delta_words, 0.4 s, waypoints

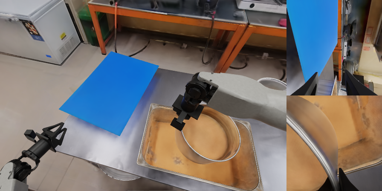R 164 551 271, -3 100 -3, -82 -1 57, 7. L -377 617 254, 38 26 89, 11 -96 24, 38. Base. Head 0 55. Camera 832, -1 82 57, 100 1 0

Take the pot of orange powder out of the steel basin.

R right 74 up 19 near 8 tipaway 1 cw 7 tipright 1 close 7 L right 0 tipaway 0 open 2 B500500501 E500501
